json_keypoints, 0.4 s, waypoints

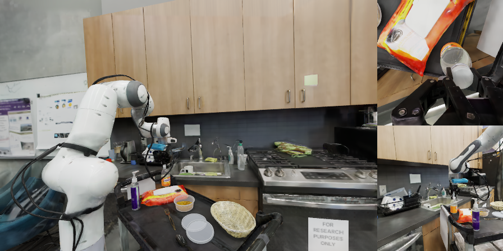R 589 229 171, 1 2 -100, 0 100 2, 34. Camera -176 -538 495, 81 58 -4, 58 -81 -5
{"arm": {"points": [587.2, 226.0, 291.1, 588.7, 201.7, 170.5, 588.4, 256.1, 171.8]}}

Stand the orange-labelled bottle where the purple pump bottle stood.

{"arm": {"points": [589.8, 229.2, 266.1, 591.1, 219.8, 146.1, 591.4, 239.8, 146.2]}}
